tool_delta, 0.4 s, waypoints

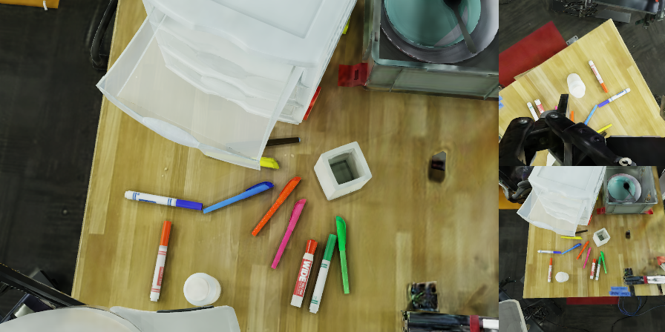R -119 476 -53, -18 98 -2, -78 -13 61, 83. Camera 955, 0 97 24, 100 0 0

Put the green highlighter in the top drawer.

R486497525513498493456
